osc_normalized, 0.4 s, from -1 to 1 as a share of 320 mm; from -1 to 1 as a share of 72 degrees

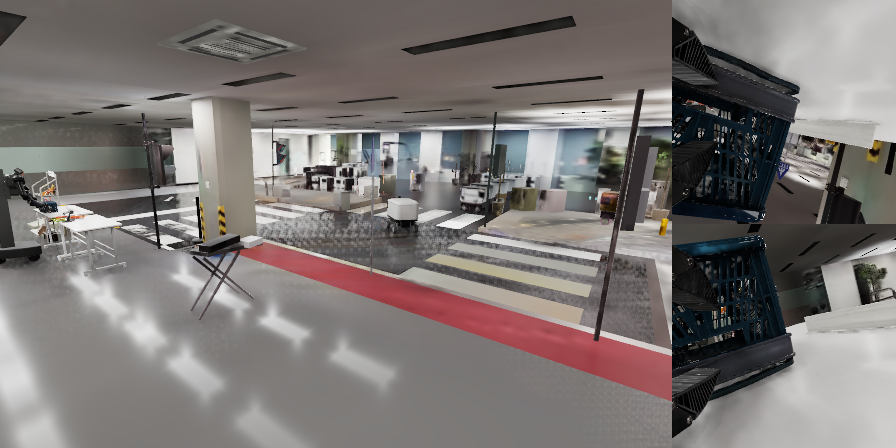R 368 -104 67, 46 88 -13, -28 0 -96, 54. L 370 253 68, 45 -88 -13, 29 0 96, 53. Camera -1186 -7449 1100, 77 60 -22, 62 -79 0

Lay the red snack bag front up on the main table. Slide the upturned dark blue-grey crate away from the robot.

[-0.029, -0.004, 0.114, -0.002, 0.002, 0.000, -0.19, -0.021, 0.019, 0.175, 0.005, -0.013, -0.013, -0.26]
